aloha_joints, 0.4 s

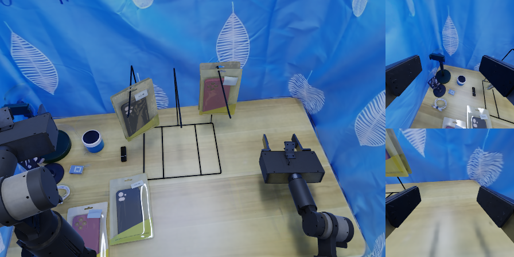R joints -96 100 95 -110 9 29 -18, 578 -276 104, 97 2 -26, 1 -100 -2, 85. L joints 27 111 92 111 -139 106 3, 475 376 364, 86 31 -42, 34 -94 1, 86. Camera 78 4 867, 58 -1 -81, -1 -100 0
[0.472, 1.935, 1.608, 1.932, -2.429, 1.858, 0.044, 1.00, -1.682, 1.747, 1.662, -1.922, 0.162, 0.511, -0.316, 0.99]

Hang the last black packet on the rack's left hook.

[0.472, 1.935, 1.608, 1.932, -2.429, 1.858, 0.044, 1.00, -1.699, 1.747, 1.688, -1.936, 0.202, 0.507, -0.365, 1.00]
